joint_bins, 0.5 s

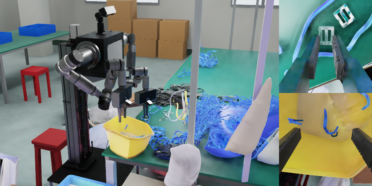R joints 126 -124 -78 -125 -65 141 -45, 241 -265 162, 0 0 -100, -6 -100 0, 55. L joints -93 -107 154 -109 6 125 -33, 250 115 23, 1 0 -100, -48 -87 -1, 14. Camera 847 -1682 869, -32 88 -34, 94 34 0

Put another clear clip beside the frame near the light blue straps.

128 128 128 128 128 128 128 152 133 126 124 132 135 123 138 81
